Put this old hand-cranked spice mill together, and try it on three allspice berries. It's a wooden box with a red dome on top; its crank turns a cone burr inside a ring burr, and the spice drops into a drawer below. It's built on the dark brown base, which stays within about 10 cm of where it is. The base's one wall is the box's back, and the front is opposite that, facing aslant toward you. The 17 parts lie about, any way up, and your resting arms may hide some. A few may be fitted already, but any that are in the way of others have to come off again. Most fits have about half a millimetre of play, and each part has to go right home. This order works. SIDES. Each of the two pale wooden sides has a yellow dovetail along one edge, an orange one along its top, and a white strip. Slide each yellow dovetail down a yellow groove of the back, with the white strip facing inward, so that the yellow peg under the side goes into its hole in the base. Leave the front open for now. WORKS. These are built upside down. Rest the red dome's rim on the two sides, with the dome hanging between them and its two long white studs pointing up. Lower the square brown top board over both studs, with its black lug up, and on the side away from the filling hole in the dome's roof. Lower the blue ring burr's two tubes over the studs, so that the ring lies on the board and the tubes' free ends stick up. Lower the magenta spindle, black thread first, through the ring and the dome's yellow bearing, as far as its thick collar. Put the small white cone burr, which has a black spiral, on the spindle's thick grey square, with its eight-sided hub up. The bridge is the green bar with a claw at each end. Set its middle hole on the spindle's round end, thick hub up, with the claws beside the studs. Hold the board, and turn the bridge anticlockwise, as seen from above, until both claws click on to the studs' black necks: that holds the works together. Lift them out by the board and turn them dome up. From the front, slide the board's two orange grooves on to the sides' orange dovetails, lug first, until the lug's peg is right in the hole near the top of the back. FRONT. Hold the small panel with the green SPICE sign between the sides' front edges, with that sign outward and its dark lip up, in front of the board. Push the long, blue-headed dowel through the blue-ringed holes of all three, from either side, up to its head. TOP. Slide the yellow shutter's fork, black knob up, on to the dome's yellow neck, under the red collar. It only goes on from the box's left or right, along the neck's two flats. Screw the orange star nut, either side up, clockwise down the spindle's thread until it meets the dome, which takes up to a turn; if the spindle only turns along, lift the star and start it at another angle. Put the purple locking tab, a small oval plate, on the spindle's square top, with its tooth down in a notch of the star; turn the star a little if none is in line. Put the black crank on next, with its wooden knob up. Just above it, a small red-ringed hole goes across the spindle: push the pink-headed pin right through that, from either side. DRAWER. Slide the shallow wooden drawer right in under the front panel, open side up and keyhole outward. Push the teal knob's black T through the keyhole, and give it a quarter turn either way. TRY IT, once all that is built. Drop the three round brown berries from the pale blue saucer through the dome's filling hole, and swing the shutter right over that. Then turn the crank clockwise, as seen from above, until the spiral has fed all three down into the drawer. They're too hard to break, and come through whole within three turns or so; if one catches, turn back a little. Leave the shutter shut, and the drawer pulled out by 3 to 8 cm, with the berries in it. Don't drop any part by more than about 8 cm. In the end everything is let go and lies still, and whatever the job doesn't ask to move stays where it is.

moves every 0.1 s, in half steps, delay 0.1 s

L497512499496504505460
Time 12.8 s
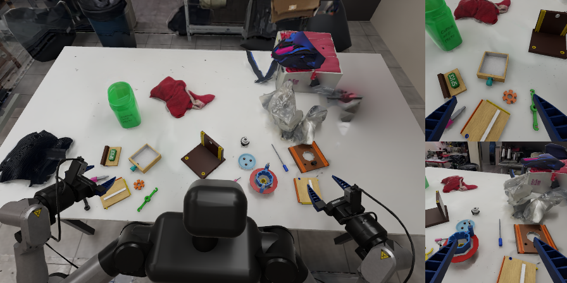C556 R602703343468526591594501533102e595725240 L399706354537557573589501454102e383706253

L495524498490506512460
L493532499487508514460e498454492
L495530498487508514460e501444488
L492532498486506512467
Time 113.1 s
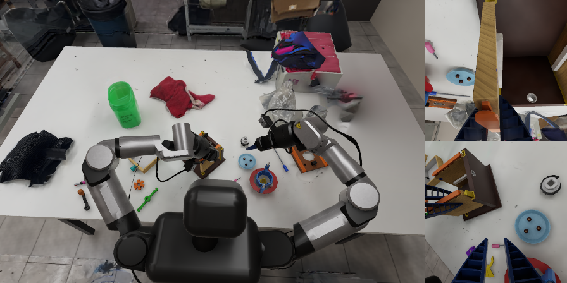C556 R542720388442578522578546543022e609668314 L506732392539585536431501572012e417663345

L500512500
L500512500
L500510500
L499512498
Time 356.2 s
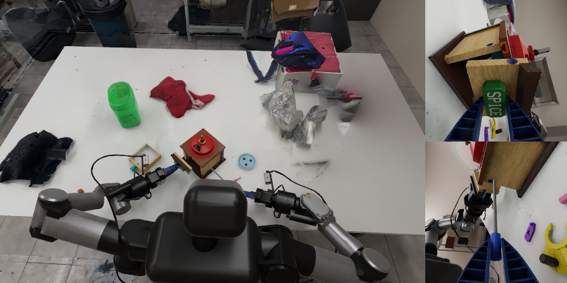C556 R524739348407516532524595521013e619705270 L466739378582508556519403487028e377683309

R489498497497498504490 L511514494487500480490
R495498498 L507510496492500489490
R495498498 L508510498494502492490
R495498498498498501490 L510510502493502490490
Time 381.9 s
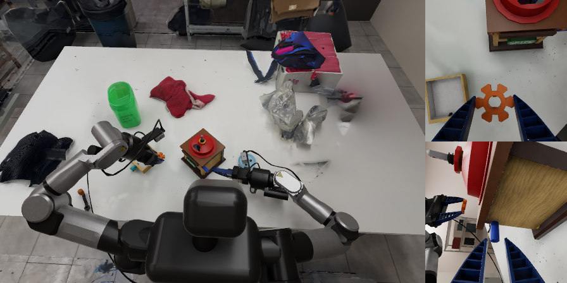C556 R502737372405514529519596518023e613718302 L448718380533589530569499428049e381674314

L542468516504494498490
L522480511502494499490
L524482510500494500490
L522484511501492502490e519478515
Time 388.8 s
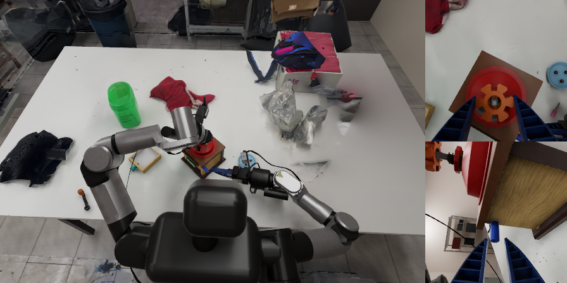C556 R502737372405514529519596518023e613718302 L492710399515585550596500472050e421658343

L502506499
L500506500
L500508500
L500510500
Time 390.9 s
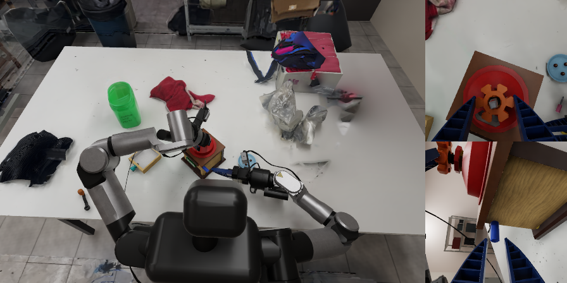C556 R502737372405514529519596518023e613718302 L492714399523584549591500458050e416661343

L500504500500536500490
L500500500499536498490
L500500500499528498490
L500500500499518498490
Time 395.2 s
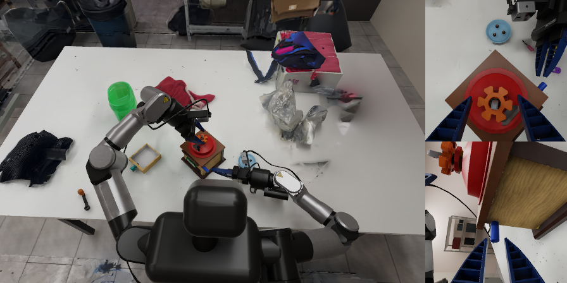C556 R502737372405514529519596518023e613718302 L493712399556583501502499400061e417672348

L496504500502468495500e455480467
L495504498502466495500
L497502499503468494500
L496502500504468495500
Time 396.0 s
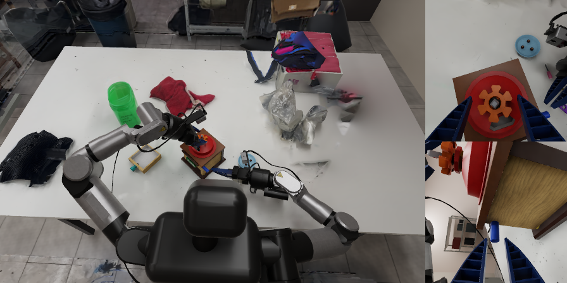C556 R502737372405514529519596518023e613718302 L492712399556577531550499413061e403666338

L499502498506468494500e489498488
L499502498506468494500e493500495
L501500497506470494500
L501500497507470496500
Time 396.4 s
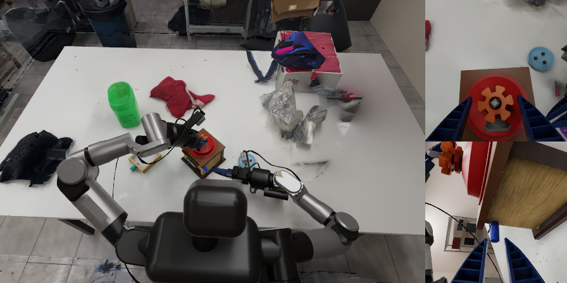C556 R502737372405514529519596518023e613718302 L492713399549573547570499428061e401665335

L499500498507468496500
L501502497504484500500
L503502496e502510508
Le498514508
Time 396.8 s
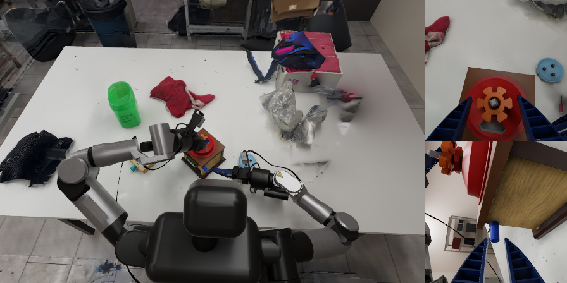C556 R502737372405514529519596518023e613718302 L492712399542570558581500441061e402662335

hold
hold
hold
hold
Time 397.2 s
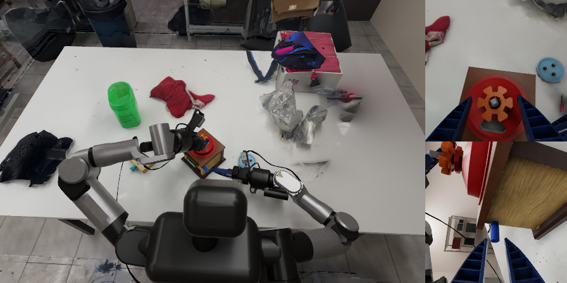C556 R502737372405514529519596518023e613718302 L492712399542570558581500441061e402664336

L500504500
L500508500
L502510499500502500500
L500510500
L499510498498504501500
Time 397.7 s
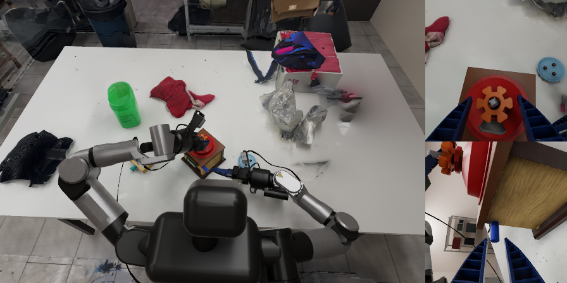C556 R502737372405514529519596518023e613718302 L492713399542570558580501440061e402665336

L499510498e493516504
L498510501e493516504
L498506501499502498500
hold
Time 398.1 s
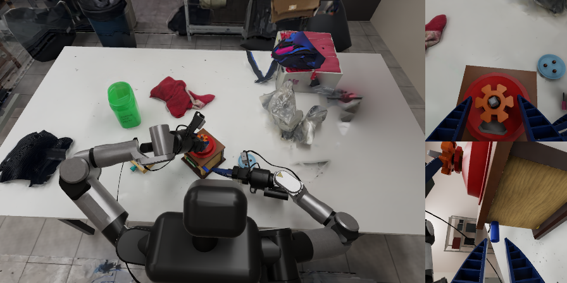C556 R502737372405514529519596518023e613718302 L492716399543571556579501438061e401666337

hold
L500500500500498500460
L500500500500498500460
L500500500500500500460
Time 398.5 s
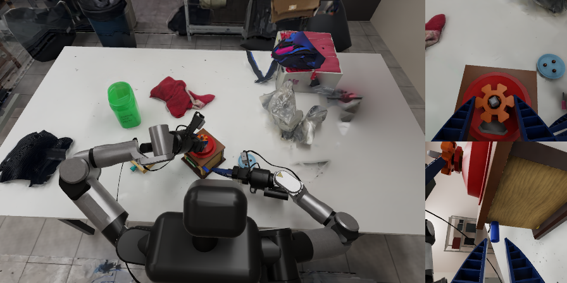C556 R502737372405514529519596518023e613718302 L492716399544571556579500438050e401667337

L500500500500500500460
L500500500500500500460
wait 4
L500500500507500496490
L502500499515500494490
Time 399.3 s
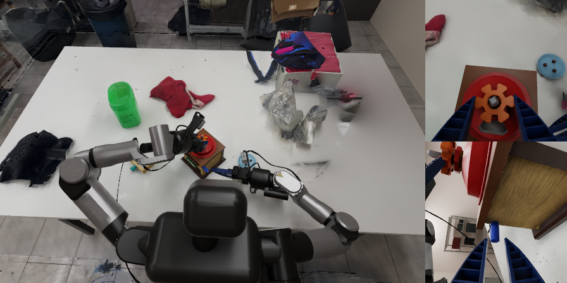C556 R502737372405514529519596518023e613718302 L492716399544570557579501438050e401667336

L501502497512508496490
L501504497503516501490
L500502500500518500490
L498500501499516498490
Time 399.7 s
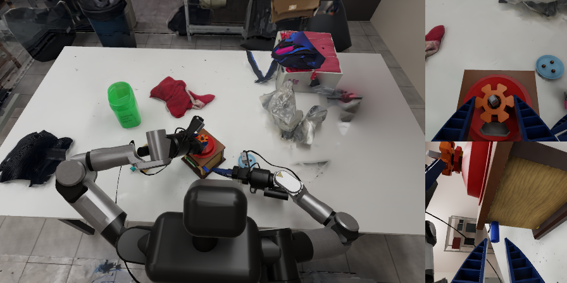C556 R502737372405514529519596518023e613718302 L492716399549565557574504433050e398668334

L498502501499516498490
L500500500499516498490
L500500500499516498490
L500500500497516499490
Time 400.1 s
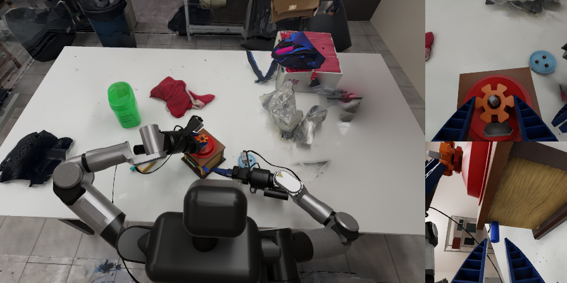C556 R502737372405514529519596518023e613718302 L492716399556565551564504424050e395670333

L499500503497516499490e493520504
L499500503499516498490e494522506
L500502500499516498490
L500502500499516498490
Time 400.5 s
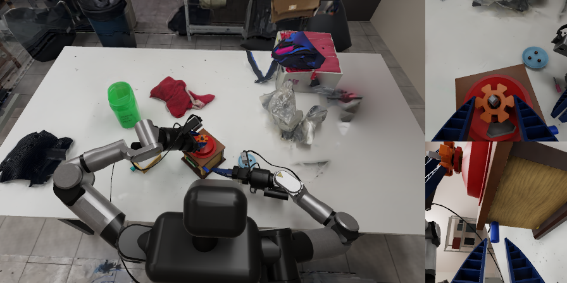C556 R502737372405514529519596518023e613718302 L492716399562566543554503416050e394673333

L501502502499518498490
L501502502499518498490
L500500500498516501490
L500500500498516501490
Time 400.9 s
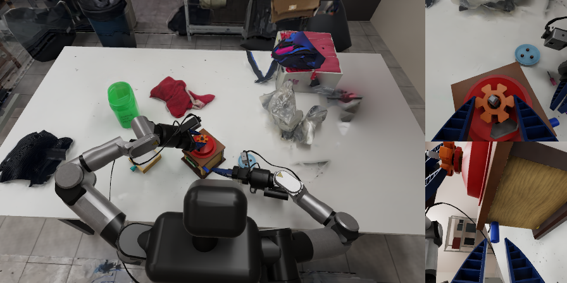C556 R502737372405514529519596518023e613718302 L492716399568565534542503409050e394676334

L501502502499516498490
L501502502499516498490
L500502500498516501490
L500502500498518501490
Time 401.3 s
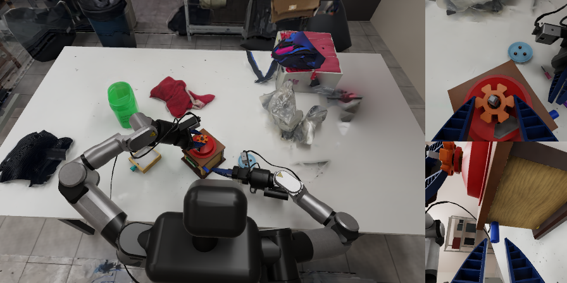C556 R502737372405514529519596518023e613718302 L492716399571565525531504405050e395678337

L500502500499526498490
L500502500499532498490
L501502502497532499490
L501502502498534501490
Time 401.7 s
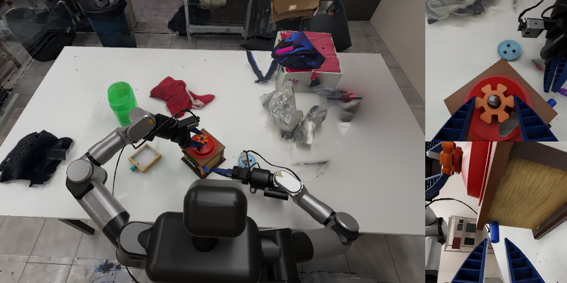C556 R502737372405514529519596518023e613718302 L492716399575565510510504401050e400682342

L501502502498534501490
L503500501497534499490
L503500501497520499490
hold
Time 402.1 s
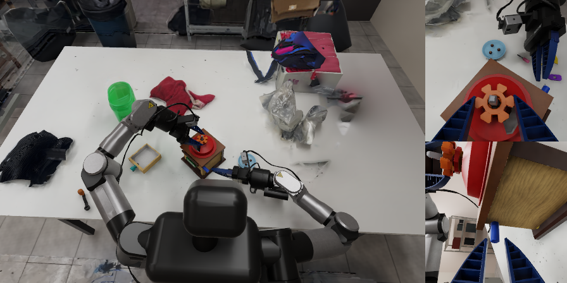C556 R502737372405514529519596518023e613718302 L492716399575565492487503401050e409685348

hold
hold
hold
L500502500500500500514
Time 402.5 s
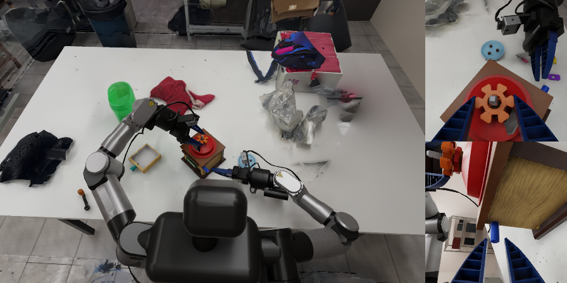C556 R502737372405514529519596518023e613718302 L492716399575565491486503401050e410685349

L500502500500500500513
L500500500500500500511
hold
hold
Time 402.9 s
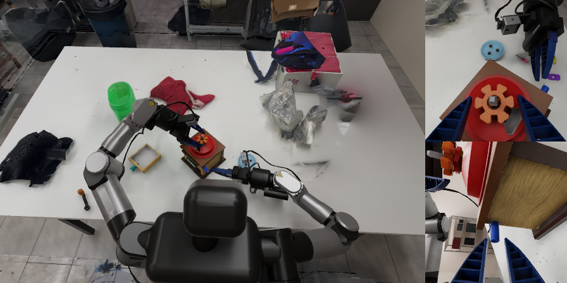C556 R502737372405514529519596518023e613718302 L492716399575565491486503401062e410685349

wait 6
L500490500501492502500
L500480500501484502500
L497484499501474502500
L496494500501466502500
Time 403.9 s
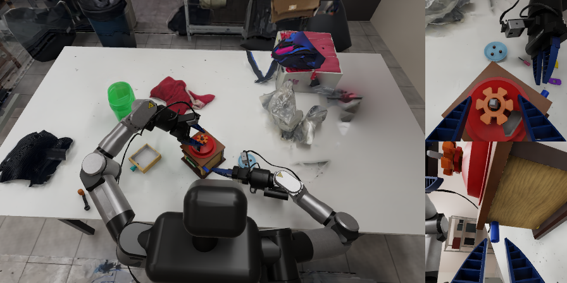C556 R502737372405514529519596518023e613718302 L493714399576565497494502400062e407683347

L495502498500464504500
L496504497500464504500
L499500498500466504500
L497500499499464503500
